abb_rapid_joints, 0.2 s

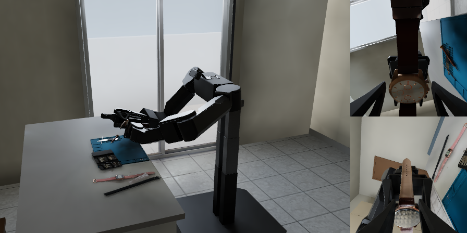R joints -39 14 25 -84 -116 -9 65, 601 5 156, 1 100 9, 26 8 -96, 35. L joints 85 -38 -110 88 -20 28 32, 574 19 150, 0 -100 -8, 26 8 -96, 66. Torso joints 120. Base. Camera 901 1685 805, -31 -89 -34, -95 32 0
T_ROB_R: MoveAbsJ [-39.1,13.7,24.6,-84.3,-116.3,-9.0,64.6], vmax, fine, tool0;
T_ROB_R: g_MoveTo 34.9;
T_ROB_L: MoveAbsJ [84.6,-38.3,-110.0,88.1,-20.4,28.3,31.8], vmax, fine, tool0;
T_ROB_L: g_MoveTo 66.1;
Set_torso [120.0];
Set_base [0.0,0.0,0.0];

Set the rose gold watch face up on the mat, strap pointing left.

T_ROB_R: g_MoveTo 28.8;
T_ROB_L: MoveAbsJ [84.5,-38.2,-110.0,88.2,-20.5,28.3,31.8], vmax, fine, tool0;
T_ROB_L: g_MoveTo 66.4;
